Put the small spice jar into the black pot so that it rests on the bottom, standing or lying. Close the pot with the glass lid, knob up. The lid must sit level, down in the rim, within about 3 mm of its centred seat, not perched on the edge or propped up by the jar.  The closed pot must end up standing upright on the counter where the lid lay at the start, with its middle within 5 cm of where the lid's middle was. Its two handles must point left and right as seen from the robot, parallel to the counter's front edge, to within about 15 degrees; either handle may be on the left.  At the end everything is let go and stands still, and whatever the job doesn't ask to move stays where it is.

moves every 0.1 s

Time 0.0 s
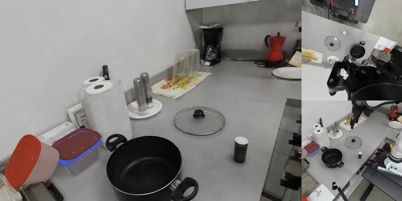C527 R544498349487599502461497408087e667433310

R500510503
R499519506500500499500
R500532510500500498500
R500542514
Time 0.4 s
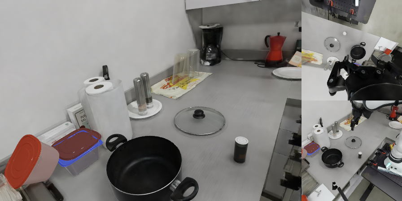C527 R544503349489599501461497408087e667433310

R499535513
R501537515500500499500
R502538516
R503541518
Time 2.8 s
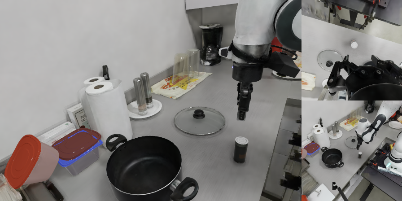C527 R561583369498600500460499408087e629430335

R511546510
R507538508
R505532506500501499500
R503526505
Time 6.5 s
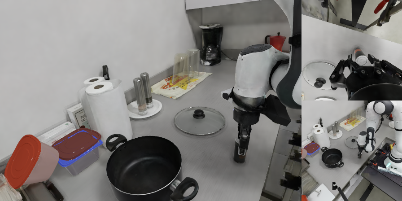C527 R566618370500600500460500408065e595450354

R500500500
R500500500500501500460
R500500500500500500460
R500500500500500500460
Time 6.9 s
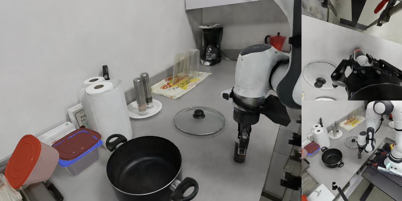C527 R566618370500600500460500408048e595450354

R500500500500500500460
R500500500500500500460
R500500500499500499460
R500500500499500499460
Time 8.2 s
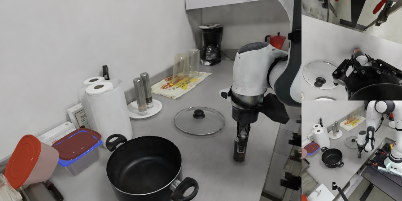C527 R564615370501600499460499409041e598448353

R485436491
R475429489
R468437489501501501490
R466449491501502501490
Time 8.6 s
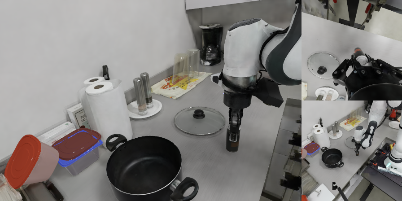C527 R555599367500600499459499409041e610439347

R464461494
R474476497501503499490
R471483496500504499490
R466486495500504499490
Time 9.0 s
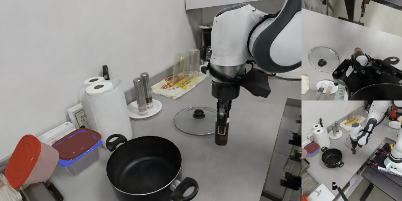C527 R545591366500600499457499410041e613436343

R458486493500504499490
R464489493500504499490
R461492492499504499490
R459494492499504499490
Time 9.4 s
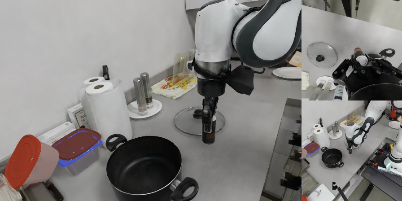C527 R534587365499600500455500411041e611437342

R454494492499505499490
R463496493499504499490
R461496492499504499490
R459496492499504499490
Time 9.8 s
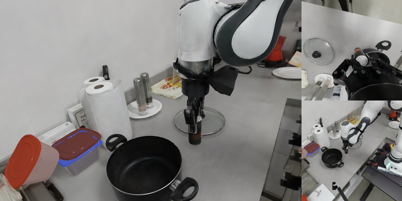C527 R523585363499600500452499412041e606439343

R454494492500505499490
R463495493500504499490
R462496493500504498490
R460496493500504498490
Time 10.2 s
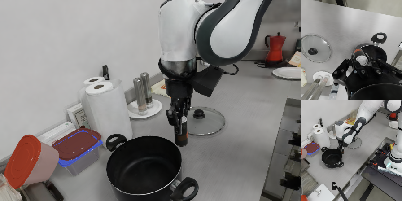C527 R512583360499600500449499414041e601442343

R454495494500504498490
R461496495500503499490
R459498495500504499490
R459500495500504499490
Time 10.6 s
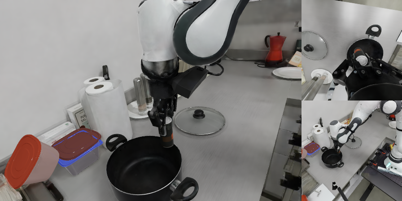C527 R500581359499600499446499416041e596446343

R458500495500504499490
R460500495500503499490
R466504496500503499490
R472507497500503498490
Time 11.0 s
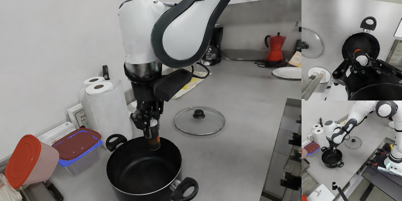C527 R490581357499600499444498417041e590451343

R477509498501503498490
R481508499501503499490
R484507499
R487505500
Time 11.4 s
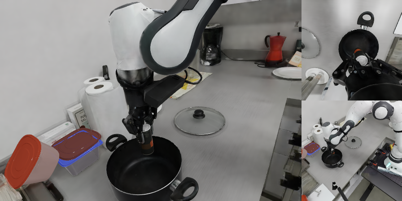C527 R485584356499600498443498418041e586455344

R488504501
R488503501502502498490
R489503502502502498490
R491502502
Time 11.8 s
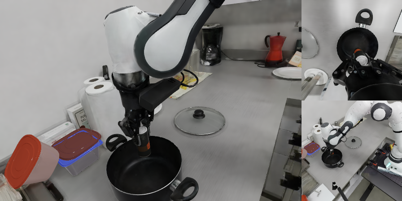C527 R483585355500600498442498419041e584457344

R494501503
R496500503
R498499503
R498498503
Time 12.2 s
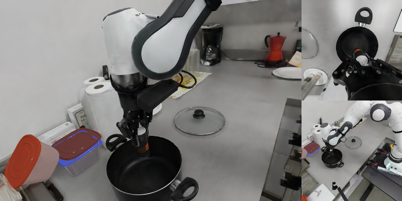C527 R482585355500600498441498419041e583458344

R498498503
R498498502
hold
hold
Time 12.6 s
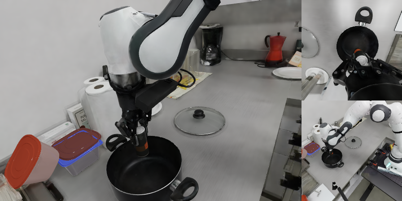C527 R481585355501600499441500419041e583458343

hold
hold
hold
hold
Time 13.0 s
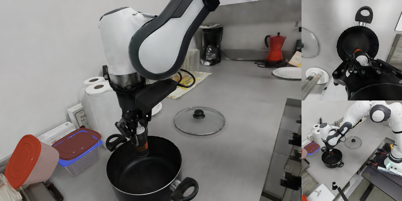C527 R481585356501600500441500419041e582459343

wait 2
R498510500
R495520501
R492534501
R489545502
R489539502
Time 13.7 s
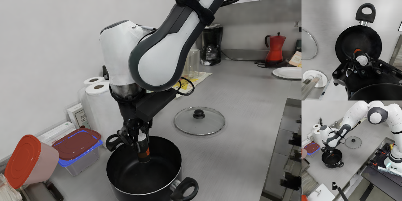C527 R482593356503600499441501419041e579463343

R488541502
R489542502501500503490
R490531502501500503490
R492529502501500503490
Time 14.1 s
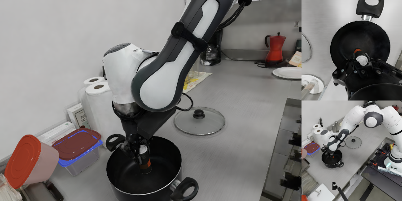C527 R481605356503600499441501419041e575470344

R494527501501500504490
R496525501501500504490
R497524500501500503490
R498520500501500503490
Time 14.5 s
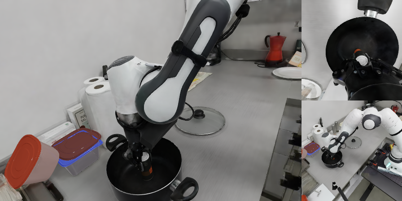C527 R481612356503600498441501419041e573474345

R497516500501500503490
R497512501501500503490
R497509501501500503490
R496507501501500503490
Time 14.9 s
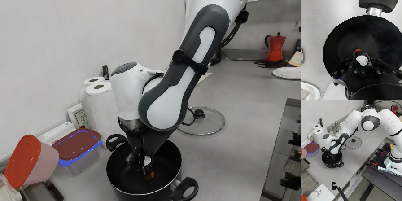C527 R482616355503600498441501419041e572476345

R496506501501500503490
R496504501501500503490
R496503501501500503490
R496501501501500503521
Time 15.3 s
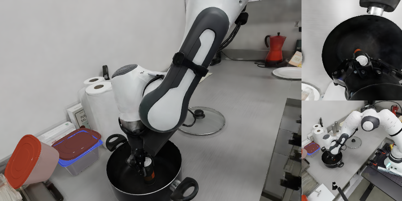C527 R483617355503600498441501419041e571477345

R497499501501500503521
R499489500501500503540
R504479499501500503540
R508462499501500502531
